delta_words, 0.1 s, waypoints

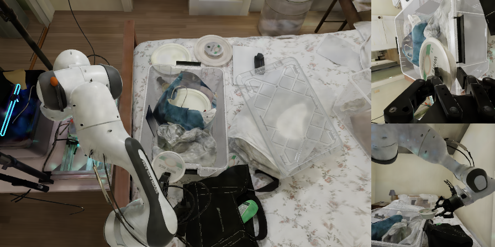R -73 855 204, 15 56 82, -13 83 -54, 34. Camera 1196, 0 89 45, 100 0 0

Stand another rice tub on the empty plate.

R left 7 up 1 away 51 tipnear 2 ccw 5 tipright 1 close 34
